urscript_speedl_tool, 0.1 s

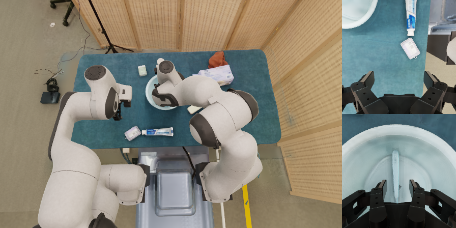R -47 1039 519, -5 98 17, 96 0 28, 41. L -256 836 299, -2 100 -3, 3 -3 -100, 85. Camera 1126, -1 95 31, 100 1 0

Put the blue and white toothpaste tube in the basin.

speedl(in_tool([-0.149, 0.196, -0.113, -0.02, -0.09, -0.14]), a=5) # right
rq_move(68) # right
speedl(in_tool([0.086, 0.028, 0.109, 0.00, -0.15, 0.00]), a=5) # left
rq_move(0) # left
